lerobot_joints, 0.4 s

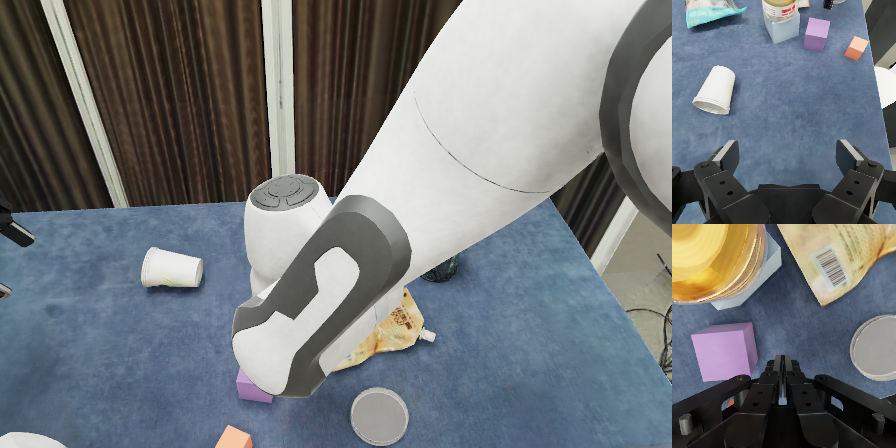R joints 7 7 31 -151 -8 157 16, 325 24 76, -1 0 -100, -26 -97 1, 2. L joints 48 -6 -15 -139 -31 113 90, 398 384 222, 4 -50 -86, -100 -8 0, 85. Camera -57 -3 722, 73 -5 -68, -4 -100 3
{"right_j1.pos": 7.3, "right_j2.pos": 7.2, "right_j3.pos": 31.0, "right_j4.pos": -151.1, "right_j5.pos": -8.5, "right_j6.pos": 156.6, "right_j7.pos": 15.8, "right_grip.pos": 2, "left_j1.pos": 47.5, "left_j2.pos": -6.5, "left_j3.pos": -15.5, "left_j4.pos": -138.5, "left_j5.pos": -31.1, "left_j6.pos": 113.4, "left_j7.pos": 90.2, "left_grip.pos": 100}

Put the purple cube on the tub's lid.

{"right_j1.pos": 7.1, "right_j2.pos": 6.4, "right_j3.pos": 33.0, "right_j4.pos": -148.0, "right_j5.pos": -6.8, "right_j6.pos": 152.7, "right_j7.pos": 14.3, "right_grip.pos": 67, "left_j1.pos": 47.5, "left_j2.pos": -6.5, "left_j3.pos": -15.5, "left_j4.pos": -138.5, "left_j5.pos": -31.1, "left_j6.pos": 113.4, "left_j7.pos": 90.2, "left_grip.pos": 100}
